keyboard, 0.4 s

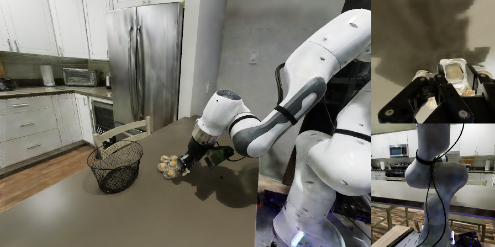R 22 376 511, -32 92 21, -70 -7 -71, 36. Camera 408, 2 34 94, 100 -7 0

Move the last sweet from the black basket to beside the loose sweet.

> r1 z15
